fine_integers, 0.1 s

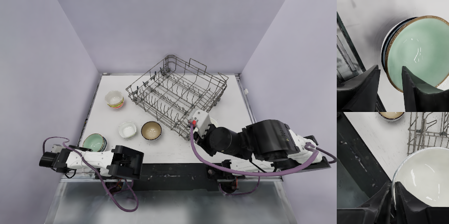R 65 -97 352, 46 57 -69, 82 -57 8, 4. L 84 439 90, 46 31 -83, 89 -24 40, 30. Camera -111 10 853, 51 0 -86, 0 -100 0
6452,-9658,35211,-23148,-12600,-10495,359,8411,43857,8951,22636,18981,8878,3023

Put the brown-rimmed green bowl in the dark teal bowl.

6449,-9649,35205,-23154,-12630,-10488,0,7971,45072,9095,22893,19438,9183,3026
